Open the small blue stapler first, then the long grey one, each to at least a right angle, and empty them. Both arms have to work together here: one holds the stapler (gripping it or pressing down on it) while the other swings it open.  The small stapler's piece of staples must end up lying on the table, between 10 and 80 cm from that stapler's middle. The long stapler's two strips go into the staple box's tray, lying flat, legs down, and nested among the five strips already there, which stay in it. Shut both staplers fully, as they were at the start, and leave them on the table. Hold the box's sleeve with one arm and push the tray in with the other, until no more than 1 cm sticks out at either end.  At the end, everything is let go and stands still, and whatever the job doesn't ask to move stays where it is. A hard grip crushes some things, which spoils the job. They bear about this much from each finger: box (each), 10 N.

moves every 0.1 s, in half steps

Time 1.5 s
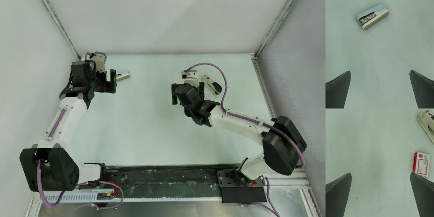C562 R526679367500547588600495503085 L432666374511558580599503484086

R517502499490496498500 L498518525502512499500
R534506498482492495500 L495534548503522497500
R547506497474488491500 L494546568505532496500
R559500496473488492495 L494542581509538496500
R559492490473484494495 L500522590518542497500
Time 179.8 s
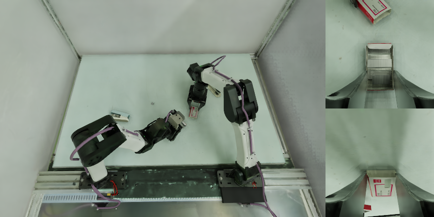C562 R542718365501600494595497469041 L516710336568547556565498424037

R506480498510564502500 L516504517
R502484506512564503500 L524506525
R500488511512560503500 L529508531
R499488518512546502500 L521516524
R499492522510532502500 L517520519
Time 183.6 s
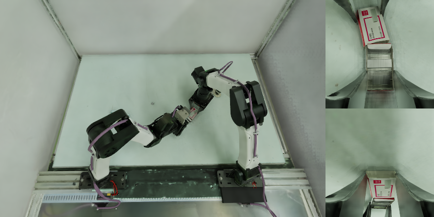C562 R542718363500600499577500436041 L524713344569546556564498423037

R500506504 L505506507
R500506500 L503506503
R497506499 L503506501
R497506497 L500506500
R497506497 L501506502
R497506497 L500506500
R497506497 L500506500
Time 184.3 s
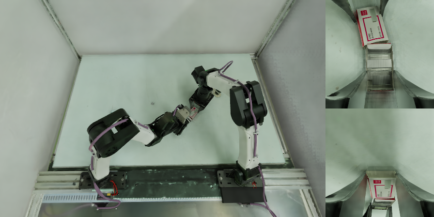C562 R543718364501600500577500436041 L525713345569547556564498423037

R498506496 L500506500
R498506494 L499506498
R496506495 L499504498
R498506494 L498504496
R497506493 L496504495
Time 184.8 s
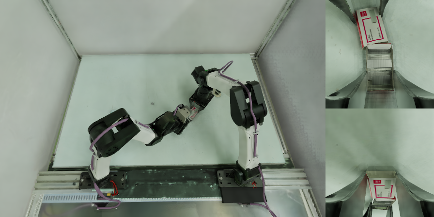C562 R543718364501600501577500436041 L525713345569547556564498423037

R498506494 L496504495
R497506493 L491504493
R498506494 L486504488499502503500
R498506494 L483504486
R498506494 L483506486
R497506493 L483508486
R496506495 L484508487
R498506494 L484508487
R497506493 L484508487
R498506494 L484508487
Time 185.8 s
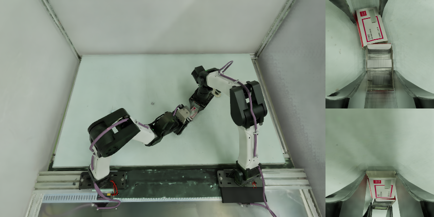C562 R543718364501600501577500436041 L525713345569546556563498423037

R497506493 L484508487
R498506494 L484508489
R497506493 L488508492
R498506494 L493508494
R495506493 L497506497
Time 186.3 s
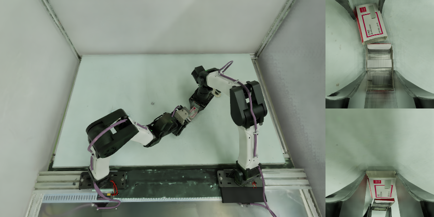C562 R543718364501600501577500436041 L523713344569546555563498422037

R498506494 L497506497
R498506494 L497506497
R495506493 L497506497
R497506493 L497506499
R498506494 L497506499
R498506494 L497506499
R498506494 L497504499
R495506493 L497504499
R497506493 L497504499
R498506494 L499504498
R497506493 L499504498
R496506495
R498506494
R498506494 L499504498
R498506494
R495506493 L502504504
R497506493 L503506507
R498506494 L505506511498502501500
R497506493 L508506514
R497506493 L510506518
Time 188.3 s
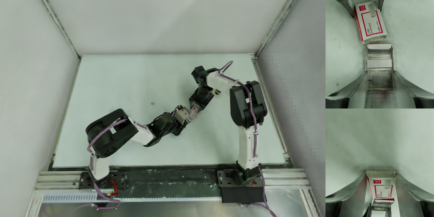C562 R543718364501600501577500436041 L523713344569548554562498422037

R498506494 L513504520
R498506494 L514502522
R495506493 L517500525
R498506494 L514500522
R498506494 L513500520
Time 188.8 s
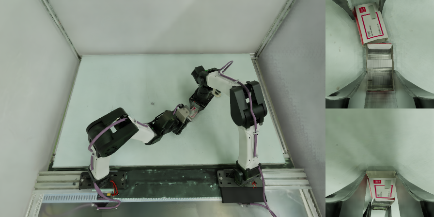C562 R543718364501600501577500436041 L524714345569549553562498421037

R495506493 L510500518
R498506494 L510500518
R498506494 L512500517
R498506494 L510500518
R495506493 L509498516
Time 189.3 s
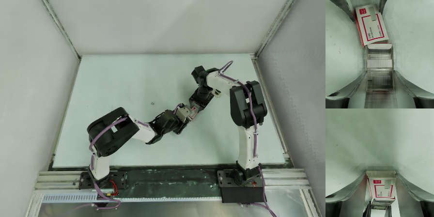C562 R543718364501600501577500436041 L525714345569549553562498421037

R495506493 L507498512
R497506493 L505498511
R498506494 L504498509
R496506495 L504498509
R496506495 L504498509
R498506494 L503498507
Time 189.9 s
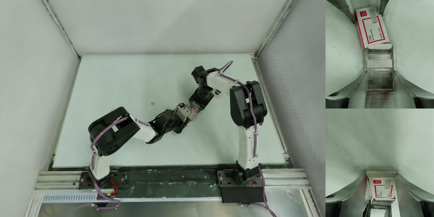C562 R543718364501600501577500436041 L525714346570548553562498421037

R498506494 L502498506
R497506493
R495506493
R496506495
R498506494
R498506494 L493500505
R495506493 L488500512
R495506493 L490500511
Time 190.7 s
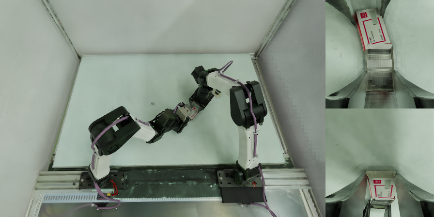C562 R543718364501600501577500436041 L525714347571548552561497421037

R498506494 L484500513502496499500
R498506494 L480502515502494499500
R495506493 L477502518503494501500
R497506493 L479502518503492501500
R497506493 L480502515503492501500
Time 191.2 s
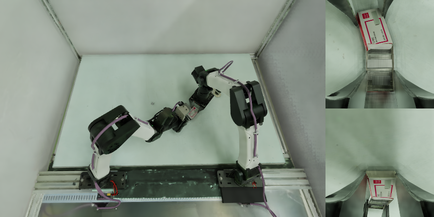C562 R543718364501600501577500436041 L525714348572547551560496420037

R497506493 L483502512501486502500
R497506493 L485502511501482502500
R497506493 L487502510501476502500
R497506493 L487502510501470502500
R497506493 L489502509501468502500
R497506493 L491502508501466502500
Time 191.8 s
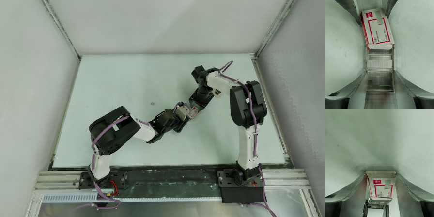C562 R543718364501600501577500436041 L525714348568547557565497424037

R496506491 L491500508500472500500
R496508491 L491502508500478500500
R497508488 L490500507500484500500
R497508488 L490502507500486500500
R497508488 L490500507500486500500
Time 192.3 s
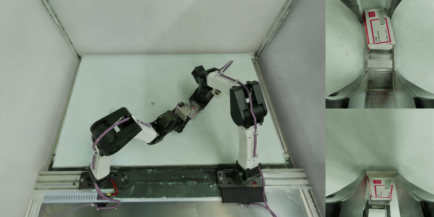C562 R543718365501600502577501436041 L525714348565547560569498428037

R497508488 L492500506500486500500
R496508486494498502500 L492500506498488501500
R496508486494498502500 L492502506499490503500
R496508486494496502500 L492502506501494502500
R496508486494496502500 L491502504
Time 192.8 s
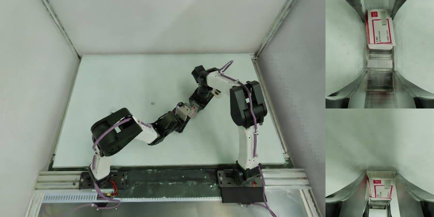C562 R543718365501600502576501435041 L525714348562547563572496431037

R496508486494496502500 L491502504
R496508486494496502500 L493502503
R496508486494496502500 L493502503
R496508486494496502500 L493502503
R496508486494496502500 L493502503
R496508486494496502500 L493502503
R498508486494496502500 L494502502
R498508486494496502500 L494502502
R498508486494496502500 L494502502
R496508486494496502500 L494502502
R496508486494496502500 L494502502
R498508486494496502500 L494502502
R496508486494496502500 L496502502
R496508486494496502500 L496502502
